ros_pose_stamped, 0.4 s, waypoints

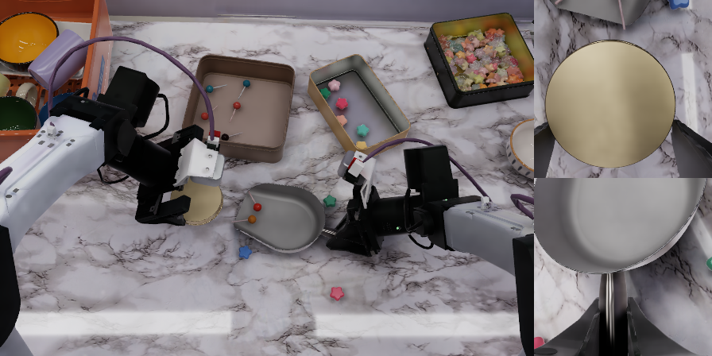R 292 -105 28, 8 87 -49, 88 -30 -38, 15. L 330 133 87, -4 -65 -76, -100 7 0, 82. Camera -5 -1 849, 44 1 -90, 4 -100 1
right_pose: {position: {x: 0.2920, y: -0.1050, z: 0.0281}, orientation: {x: -0.752, y: -0.423, z: -0.287, w: 0.416}}
right_gripper: {position: 0.0148}
left_pose: {position: {x: 0.3295, y: 0.1330, z: 0.0868}, orientation: {x: 0.642, y: -0.685, z: 0.236, w: 0.252}}
left_gripper: {position: 0.0819}

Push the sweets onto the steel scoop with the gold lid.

right_pose: {position: {x: 0.3105, y: -0.0944, z: 0.0875}, orientation: {x: -0.713, y: -0.375, z: -0.378, w: 0.456}}
right_gripper: {position: 0.0000}
left_pose: {position: {x: 0.2554, y: 0.1602, z: 0.0868}, orientation: {x: 0.599, y: -0.719, z: 0.221, w: 0.274}}
left_gripper: {position: 0.0419}
